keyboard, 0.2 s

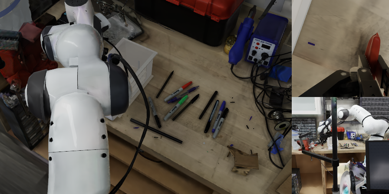R -196 1046 987, 2 98 17, -99 0 12, 14. Camera 1072, 0 79 62, 100 0 0

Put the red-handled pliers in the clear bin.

> r45 s3 x14
